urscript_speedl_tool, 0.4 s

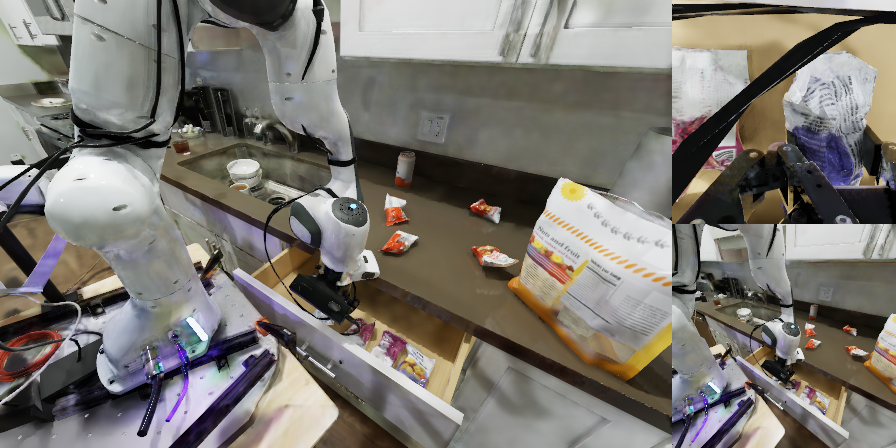R -18 594 462, -13 98 13, -82 -18 54, 47. Camera 481, 0 57 82, 100 0 0

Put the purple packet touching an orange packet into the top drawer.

speedl(in_tool([0.001, 0.001, 0.003, 0.00, -0.01, -0.01]), a=5)
rq_move(234)
